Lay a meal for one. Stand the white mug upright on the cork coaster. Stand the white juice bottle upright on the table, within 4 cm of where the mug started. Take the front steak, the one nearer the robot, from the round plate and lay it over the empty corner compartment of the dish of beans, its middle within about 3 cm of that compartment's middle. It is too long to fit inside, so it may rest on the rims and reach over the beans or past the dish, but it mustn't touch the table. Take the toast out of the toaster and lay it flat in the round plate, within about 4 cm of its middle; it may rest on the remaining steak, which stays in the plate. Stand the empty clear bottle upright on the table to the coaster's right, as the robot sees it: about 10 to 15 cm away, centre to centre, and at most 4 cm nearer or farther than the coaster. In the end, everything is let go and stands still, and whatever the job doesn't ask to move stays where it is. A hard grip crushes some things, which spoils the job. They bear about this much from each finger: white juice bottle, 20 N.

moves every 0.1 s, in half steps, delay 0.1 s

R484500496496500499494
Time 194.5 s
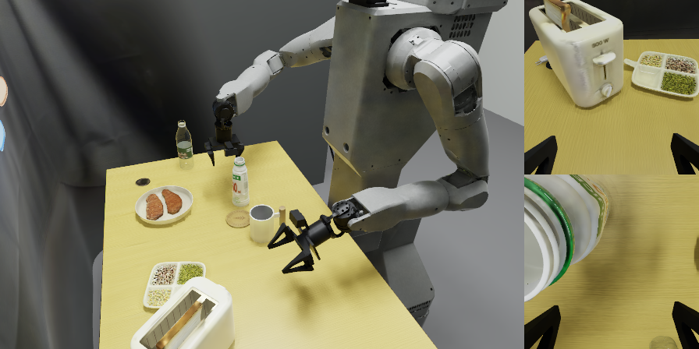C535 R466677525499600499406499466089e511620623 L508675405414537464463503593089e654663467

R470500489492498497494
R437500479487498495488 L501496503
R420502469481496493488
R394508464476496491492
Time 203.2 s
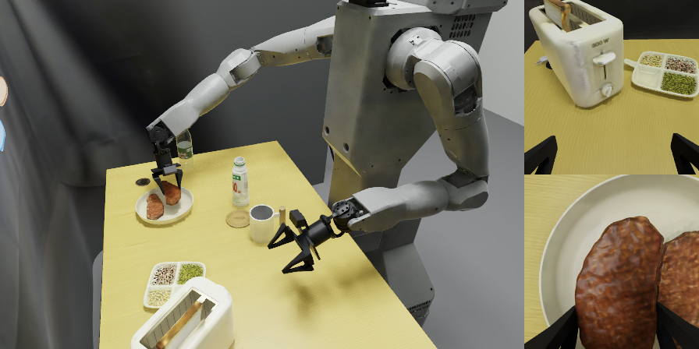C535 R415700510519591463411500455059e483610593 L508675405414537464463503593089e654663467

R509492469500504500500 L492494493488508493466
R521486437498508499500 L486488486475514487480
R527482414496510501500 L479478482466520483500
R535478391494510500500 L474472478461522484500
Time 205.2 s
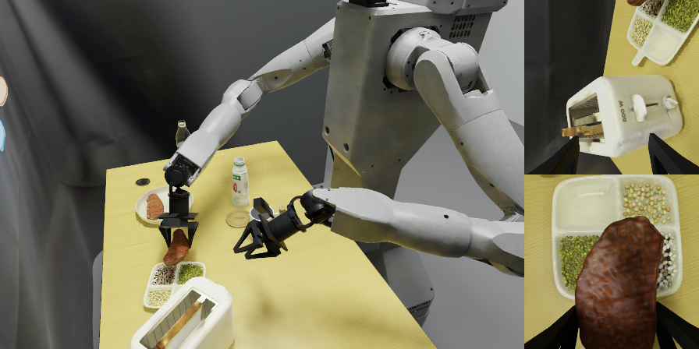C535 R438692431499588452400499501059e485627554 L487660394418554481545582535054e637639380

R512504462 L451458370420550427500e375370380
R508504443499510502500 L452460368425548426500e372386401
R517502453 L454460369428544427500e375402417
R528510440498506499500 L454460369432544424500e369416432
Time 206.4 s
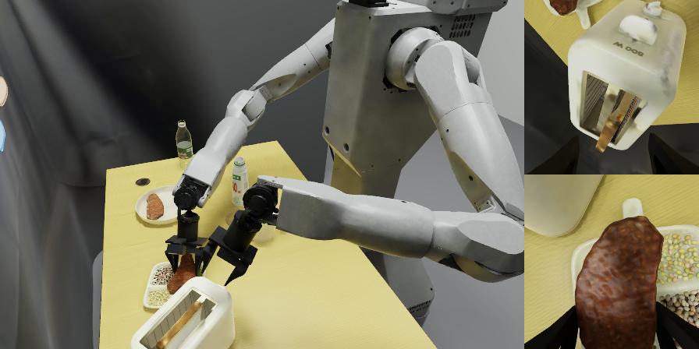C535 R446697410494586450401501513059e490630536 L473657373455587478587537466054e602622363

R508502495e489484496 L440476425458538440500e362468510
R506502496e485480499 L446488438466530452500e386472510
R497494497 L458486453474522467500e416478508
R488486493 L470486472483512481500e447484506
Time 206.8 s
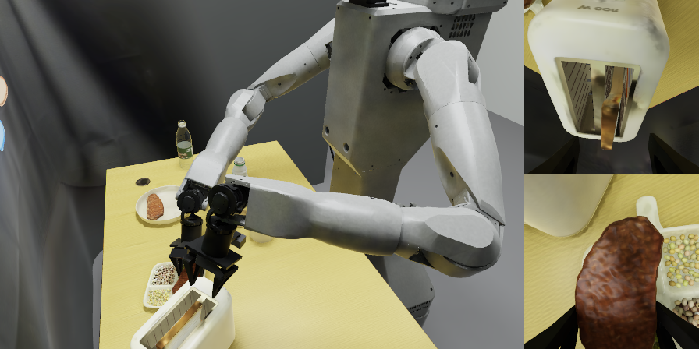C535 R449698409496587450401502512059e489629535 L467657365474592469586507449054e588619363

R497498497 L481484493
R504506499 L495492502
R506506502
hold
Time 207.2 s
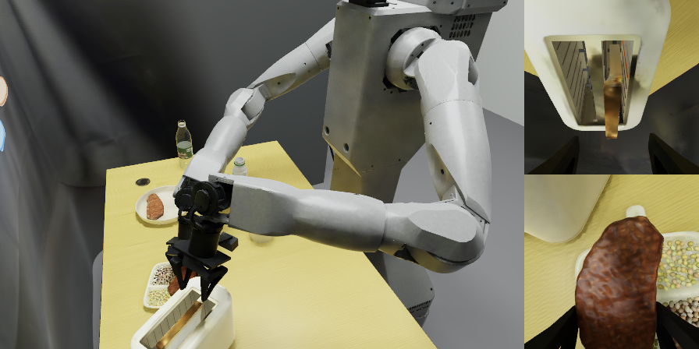C535 R447697409495586450401501513059e489628535 L464655362478591465584499446054e582618364

hold
hold
R500506489
R499514478
R499520472
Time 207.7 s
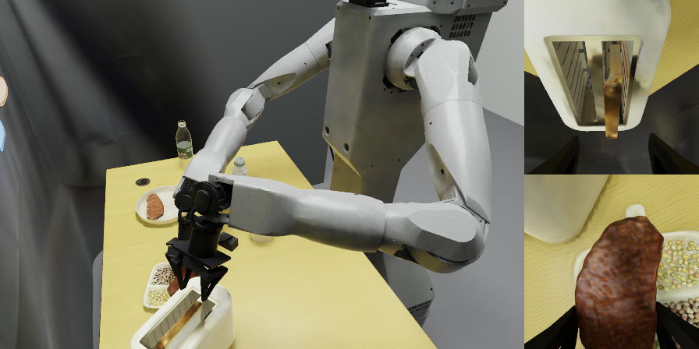C535 R446698409494586450401501513059e489628534 L464655362478591465584500446054e582618364

R510524465
R511526474
R510526484e502494477
R506526496e498492487
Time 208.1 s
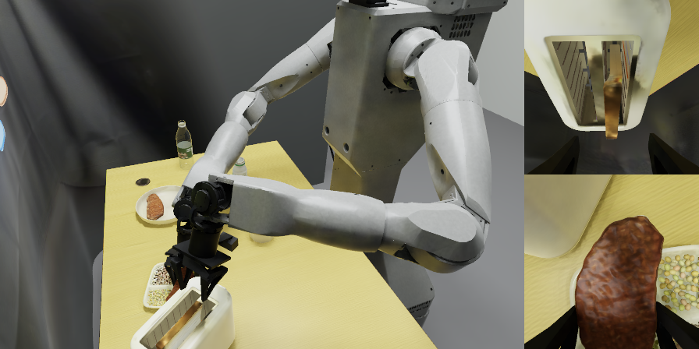C535 R447702403494586449401501513059e491628528 L464655362478591465584500446054e582618364

R497520501
R492506497499502502514
R501500496500500500514
R506498494500500500510
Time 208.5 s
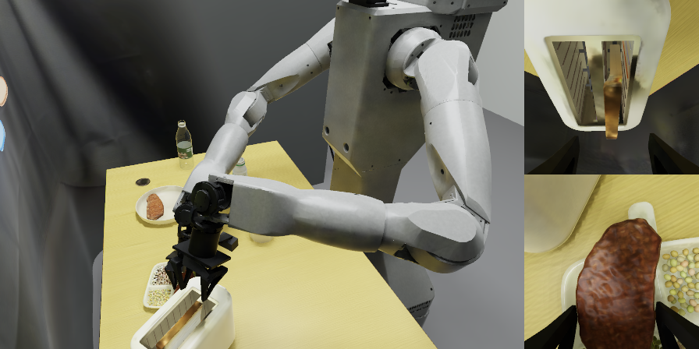C535 R446707405494586450401501513062e491628527 L464655362478591465584500446054e582618364

R506500496
R505502498
R507502498
R504502499
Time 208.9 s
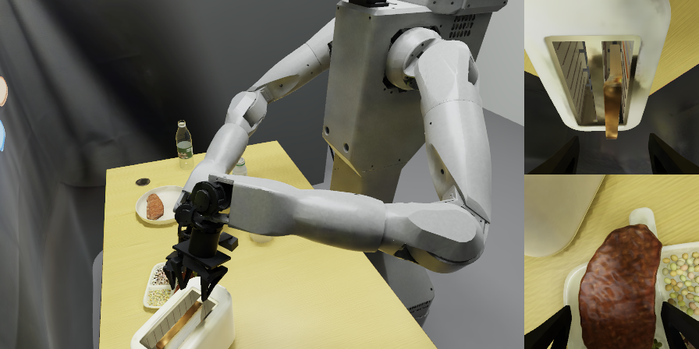C535 R446706404493586450401500513071e491628526 L464655362478591465584500446054e582618364

hold
hold
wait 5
R500484506 L496518494500502500495
R502468511 L491534490500506500495
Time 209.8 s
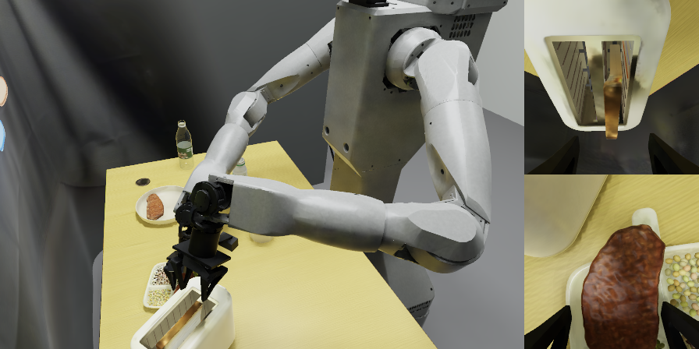C535 R447706403494586450401500513071e490628527 L463655363478591465584500446053e582618364

R502440524 L489544490500506500490
R492422540500498500500 L493550485501502498493
R487400553499494502500e446448578 L492548487
R487386559499492502500e442430583 L488544491
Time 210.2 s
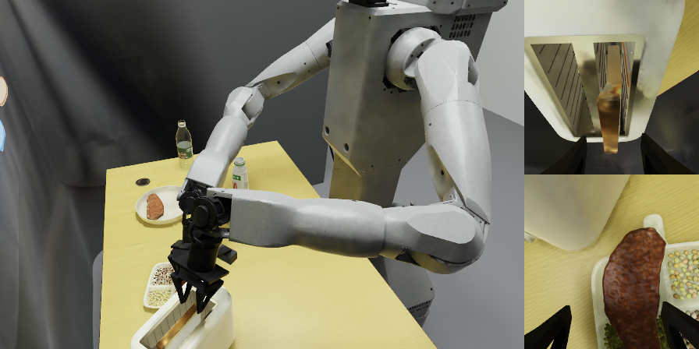C535 R451694407496586450401502511071e486625535 L462663359476591466583500444042e582619365

R488370564497488503500 L489536496
R490366562497486503500 L491530497
R499380580497484501495 L494516500500502500495
R503390591497482501495e459398602 L497506503500502500495
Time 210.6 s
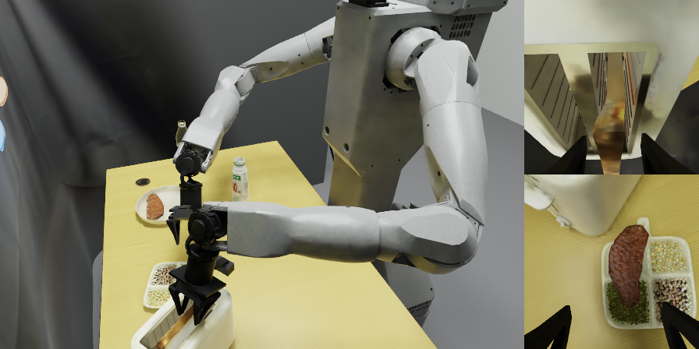C535 R452670418501585448400502501070e477612551 L461669357477591466583501444041e581621366

R509424616497480501491e468400618 L499502504501502498490
R512444638499474502494e483408636 L499500504500502500490
R518456657497472501500e500426653 L497500503500500500490
R517470670497472501500e518442662 L497500503500500500490
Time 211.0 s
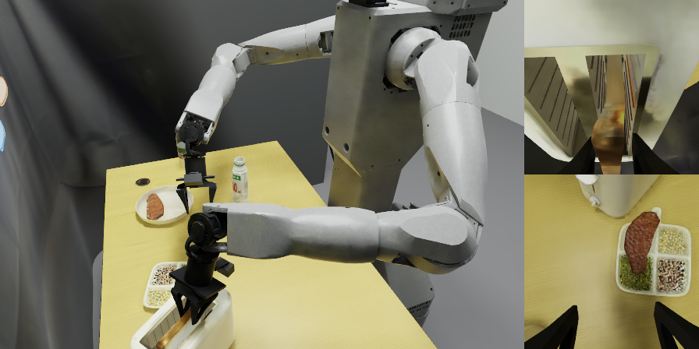C535 R457657435509585447401502486060e473598569 L461669357477591466583500444027e581621366

R525482679496472501500e534456665 L499500504500500500490
R531488685496470499500e548466668 L499500502500500500490
R534488693496468499500e560474669 L500500500500500500492
R537488698496466499500e573478669 L500500500500500500493
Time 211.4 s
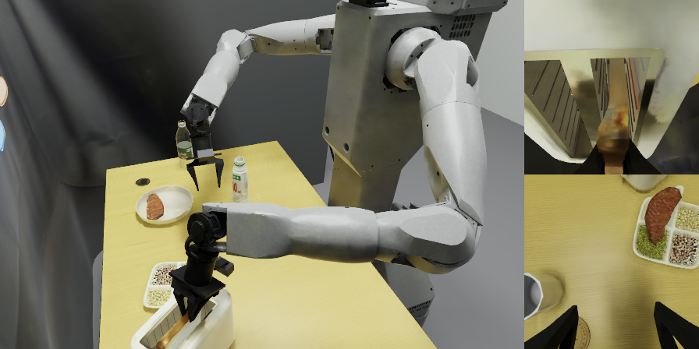C535 R460655455516584448404501473060e475592588 L460670357477591467582500443013e581621367

R538486707498464499500e587478672 L500484500500500500495
R541488715498462499500e598480669 L500468500500500500495
R545490718498462499500e608480667 L501440498500500500495
R547492723498462499500e618476662 L499414497500500500505
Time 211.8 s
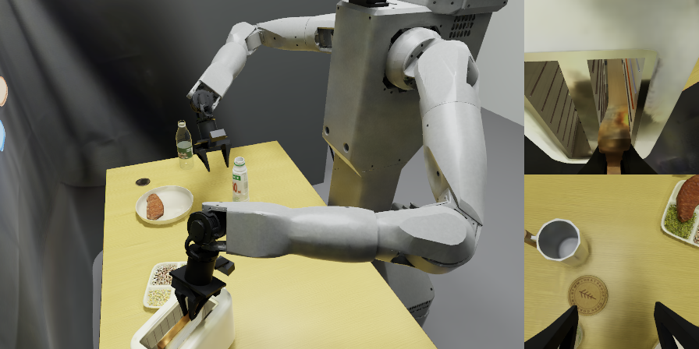C535 R466653482526582450411501455060e485589611 L461669358478592467583499444010e581620366

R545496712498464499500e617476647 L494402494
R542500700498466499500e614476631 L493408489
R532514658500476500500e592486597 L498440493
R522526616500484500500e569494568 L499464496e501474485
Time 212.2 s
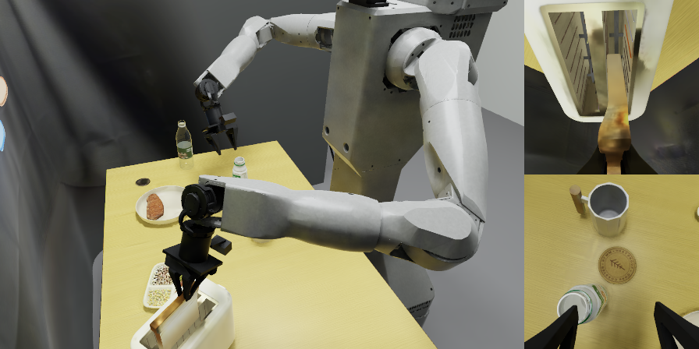C535 R472652507535581453420500440060e498587628 L460652358477592467583500444010e579616364

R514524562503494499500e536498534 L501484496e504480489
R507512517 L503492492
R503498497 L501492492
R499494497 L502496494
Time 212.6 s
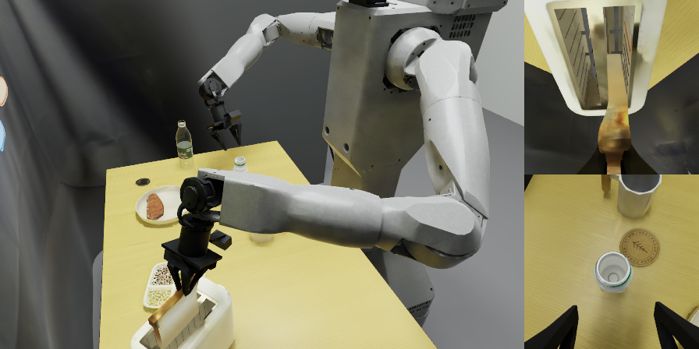C535 R474656519537582456423501436060e505586635 L460650358478592467582499443010e579613363

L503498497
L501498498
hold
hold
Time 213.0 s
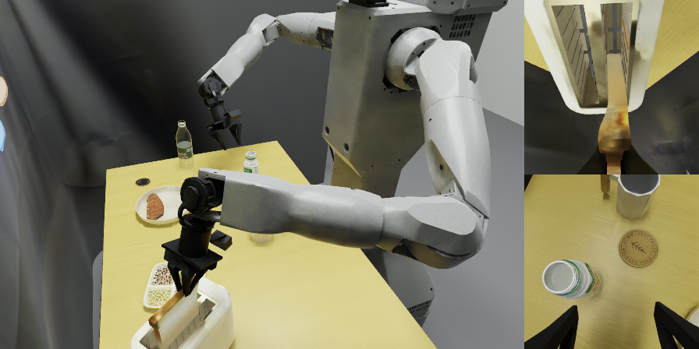C535 R474656519537582456423501436060e505586635 L460649358478592467583499444010e579613363

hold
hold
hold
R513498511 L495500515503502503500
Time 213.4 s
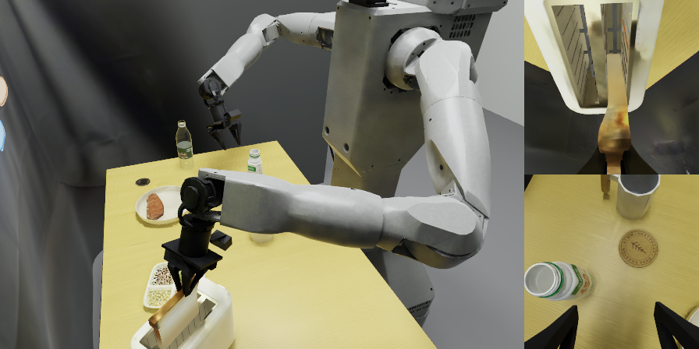C535 R474656519537582456423501436060e506586635 L460649358478592467583499444010e579613363

R526496522 L489498530504502506500
R537498539 L481496559511502510500
R542500549 L473500580515504512500
R544504550 L464504610520506516500
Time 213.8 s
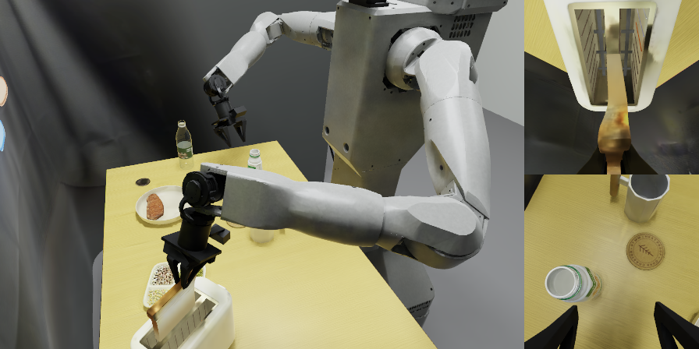C535 R478654522537582456424500436060e509585638 L459647361474591469583504444010e579613363

R544508548 L457506631523506519500
R535508538 L456512639525508520500e475532527
R529508532 L457518636525508518500e476536532
R515506518 L460524628524506517500
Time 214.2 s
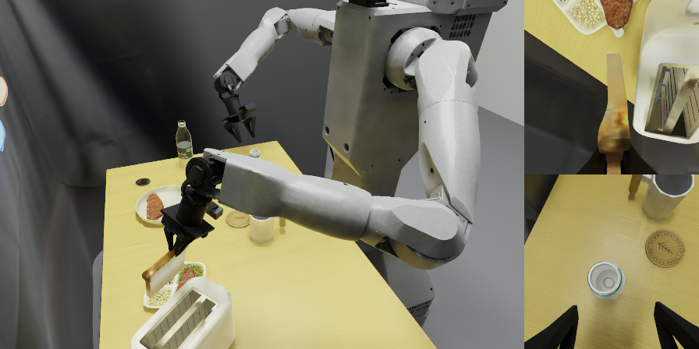C535 R487654531537582456423500436060e518581645 L449648386459590485578526444010e575619368

R505504508 L461536631524506517500
R501504503 L463544633524506517500
R499504502 L461544631524506517500
L462544629524506517500
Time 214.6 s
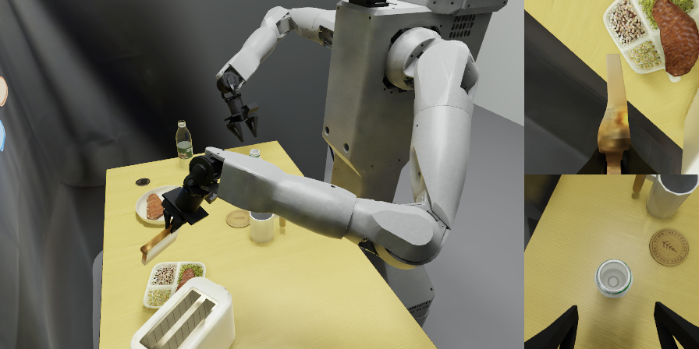C535 R489655532537582456423500436060e520581647 L441654410447585502571546447010e570628376

L464546629524506517500
L463546631524506517500
L465550628524506517500
L465548628524506517500
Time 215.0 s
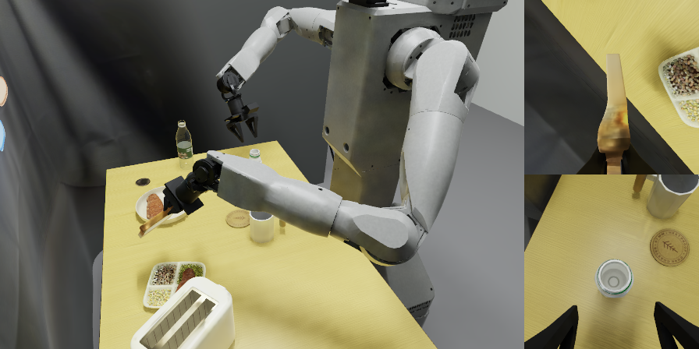C535 R489655532537582456423501436060e520581647 L433659432437576515562562452010e567636385

L465548628522504514500e483556583
L464546629522504514500e483554589
L464546636524506515500
L464544634524506517500
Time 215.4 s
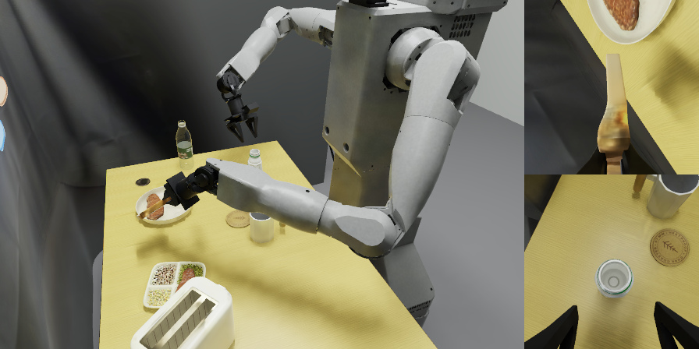C535 R489655532537582456423500436060e520581647 L424669459427562530550578462010e564647402

L465546628524504517500
L465542628524504517500
L468544629522506514500
L473540611519506511500
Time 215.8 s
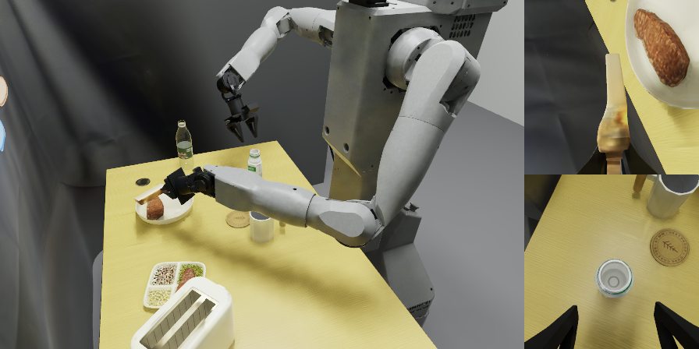C535 R489655532537582456423500436060e520581647 L417675479421547540539588473010e560653416

L476536591516504510500
L487532555509502505500
L497536526
L500520511
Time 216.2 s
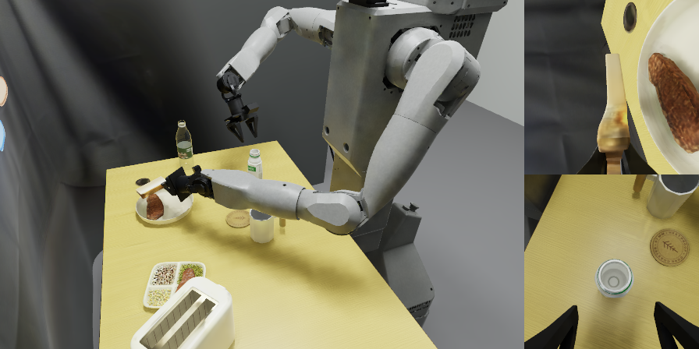C535 R489655532537582456423500436060e520581647 L412683498419536547532593482010e556656430

L501508503
L501504503
hold
hold
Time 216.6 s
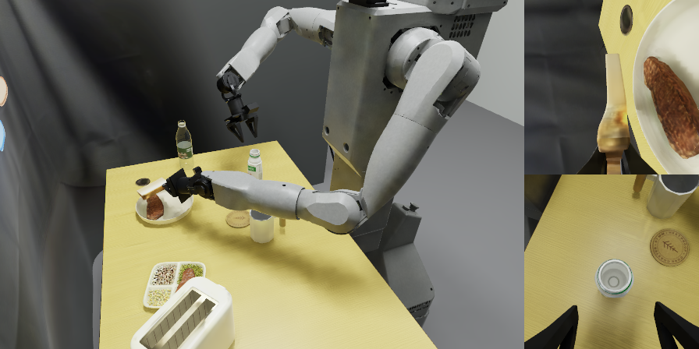C535 R489655532537582456423500436060e520581647 L412685498419536547532593482010e556656431

hold
L504512501
L505526498
L508540496
L508548495
L507544498
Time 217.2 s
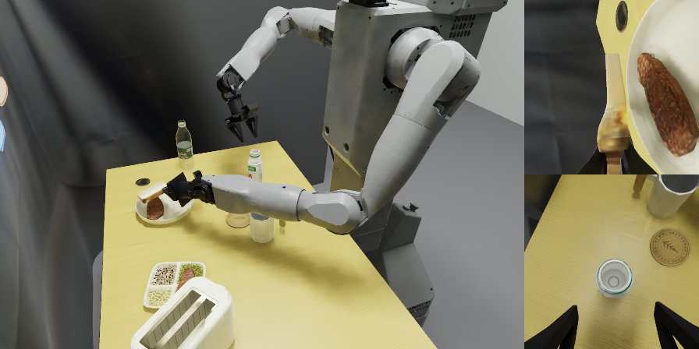C535 R489655532537582456423500436060e520581647 L412689497419536546531593483010e556656431

L506536502
L502526505
L501518509
L501508509502502501531
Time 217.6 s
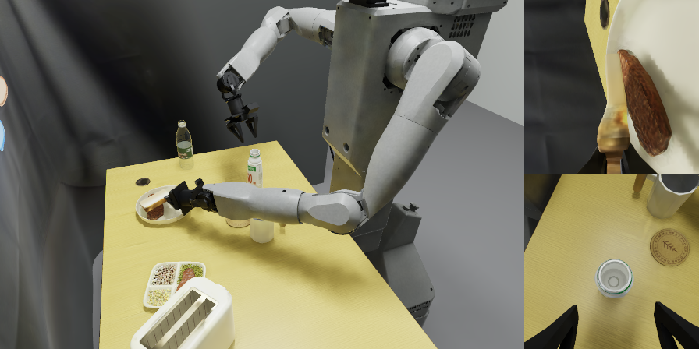C535 R489655532537582456423500436060e520581647 L413696495419537546532593482010e557657432

L502502507500502500531
L501500504500500500520
L501500504
L501500504
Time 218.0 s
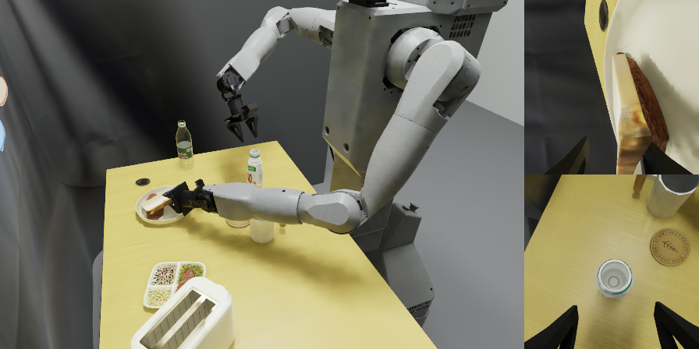C535 R489655532537582456423500436060e520581647 L413697496419536546532593482039e557657433

L500500506
L501500504
hold
hold
hold
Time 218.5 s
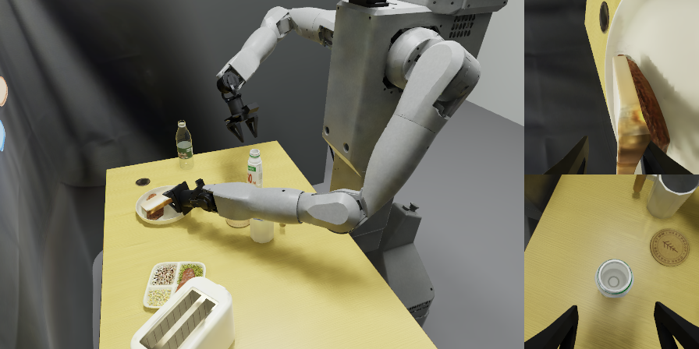C535 R489655532537582456423500436060e520581647 L413697496419536547532593482039e557657433

hold
L500504500496500494500
L500508500491500488500
L500510500487500476500
L498508499483500470500
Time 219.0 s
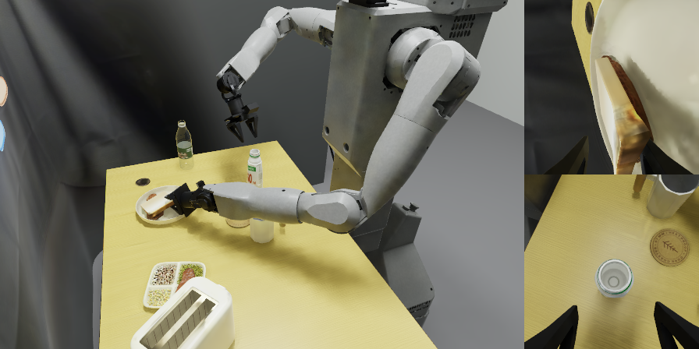C535 R489655532537582456423500436060e520581647 L415701496423545545539589478039e556656433

L492498499480500467500
L489496500479500465500
L507486492487500478500
L526478482495500492500
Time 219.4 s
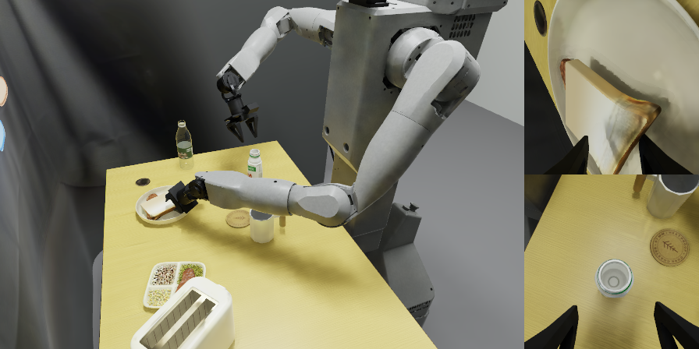C535 R489655532537582456423500436060e520581647 L415703496437569537560573466039e551653433

L548462468
L556452452
L574442444501494485500
L588434440506490477500
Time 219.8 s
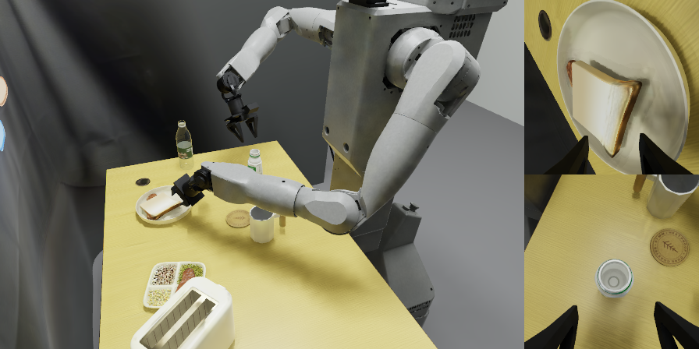C535 R489655532537582456423500436060e520581647 L425695492441573536564569465039e555654427

L601446443511488470500
L610466442512486462500
L620482439512484455500
L619484441511484457500
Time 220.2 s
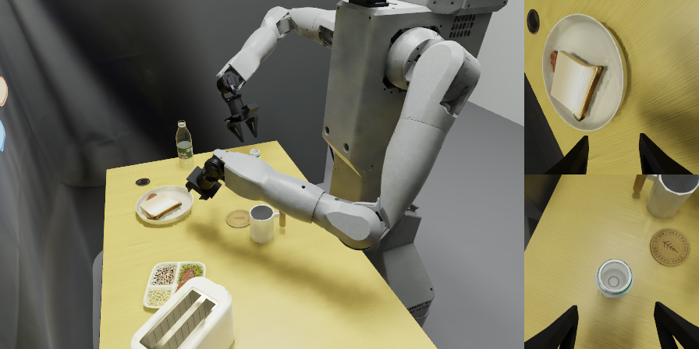C535 R489655532537582456423500436060e520581647 L445683482457582537581554476039e565656416

L619482441511486457500
L617476440511484457500
L613474441511484459500
L612474443511486459500
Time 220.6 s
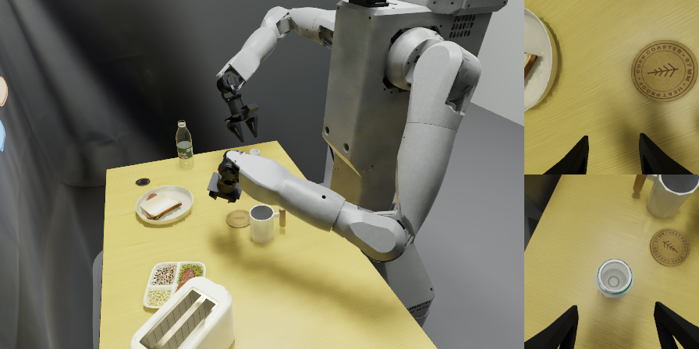C535 R489655532537582456423500436060e520581647 L470679472481589541596525490039e576656407

L601490451509488463500
L584502456506488470500e547470430
L551516472504492482500e529468436
L528526474500496489500
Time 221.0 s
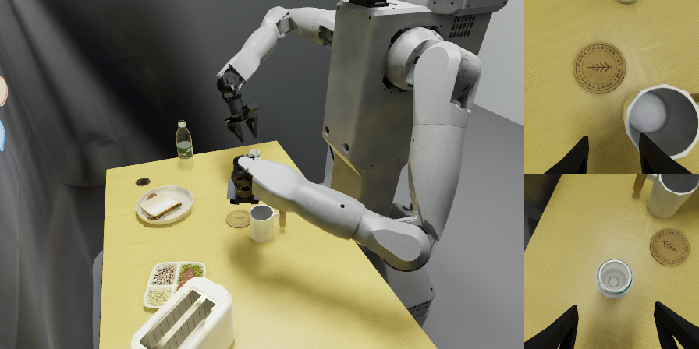C535 R489655532537582456423500436060e520581647 L489677465499588548600501499039e585654398

L503512480
L496500492e500492489
Le498492489
L498496495
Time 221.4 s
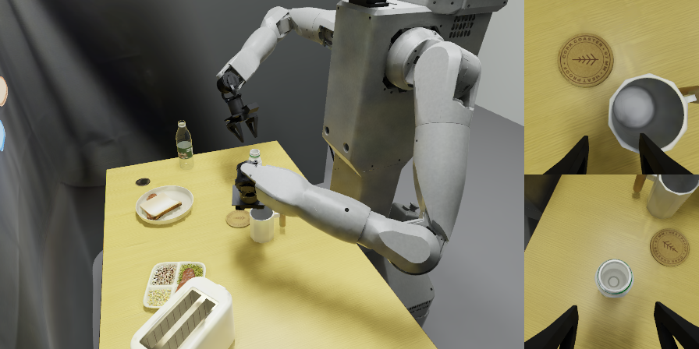C535 R489655532537582456423500436060e520581647 L491680463501588547600499500039e587652394

L496496492
L498498495
hold
hold
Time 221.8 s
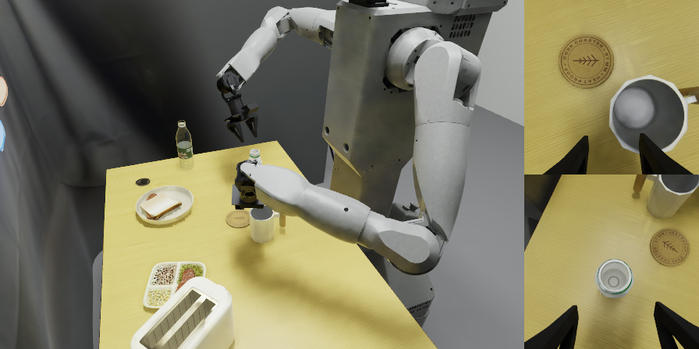C535 R489655532537582456423500436060e520581647 L491679463501588547600499500039e587651393

hold
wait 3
L500512506500500500493
L500524511500500500493
L503538520
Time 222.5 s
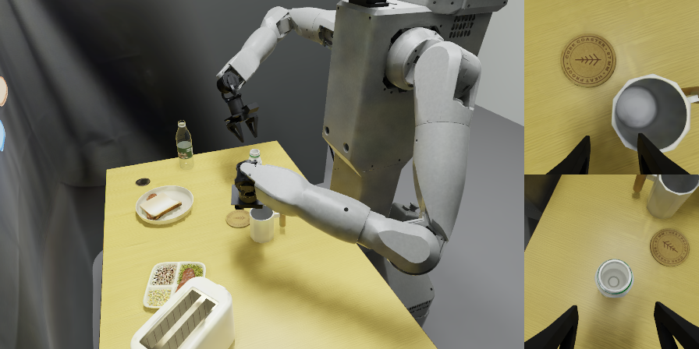C535 R489655532537582456423500436060e520581647 L490680462500588547600500500035e587651393

L503544522e499498497
L507544528e497498497
L506536519
L492526510
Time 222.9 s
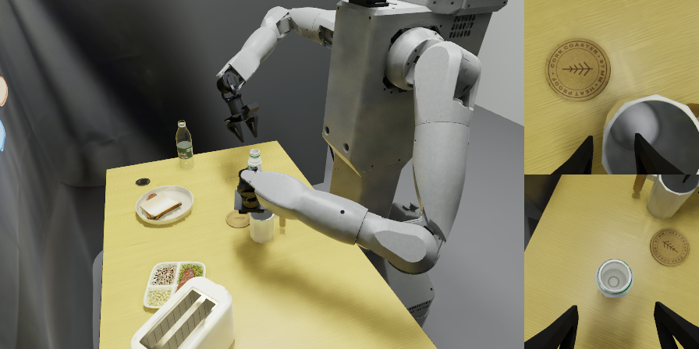C535 R489655532537582456423500436060e520581647 L492688468502588548600499499032e587652394

L495530515
L500526519
L503520520
L505514515502502501491
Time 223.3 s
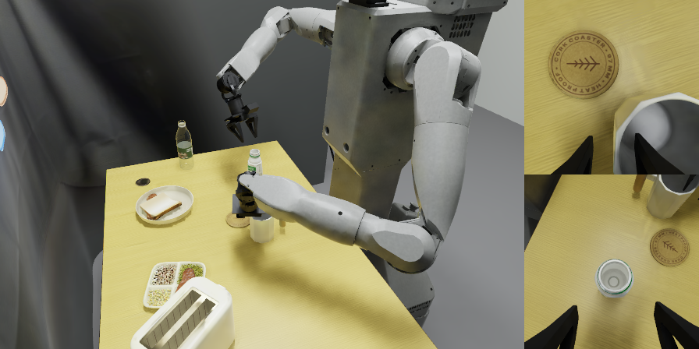C535 R489655532537582456423500436060e520581647 L490693468500589546600500501032e587653395

L502506507500502500491
L502504505500502500482e497498497
L501502504500500500485
L500502500500500500488
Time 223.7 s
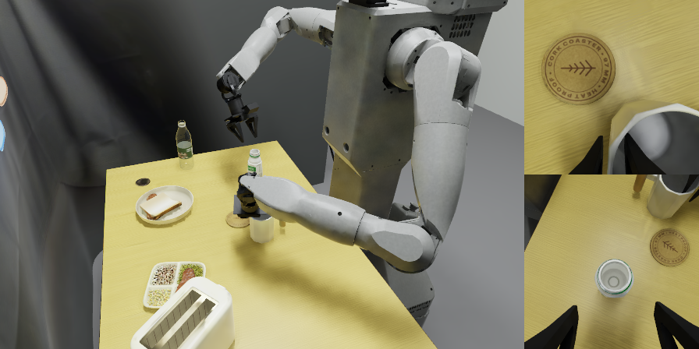C535 R489655532537582456423500436060e520581647 L491694470500588547600500500014e587653396

L500500500500500500491
L501500503500500500495
L501502503500500500495
L502490501500500500495
L500480500
L500470500
